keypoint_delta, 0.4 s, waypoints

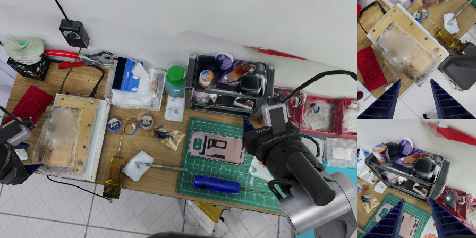R 184 769 227, -23 59 77, 96 -1 29, 49. L -347 788 133, 34 91 26, 61 0 -79, 57. Camera 961, 0 96 27, 100 0 0

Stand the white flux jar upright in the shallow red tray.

R429464538487514477492516490 L500500500503500496498500503
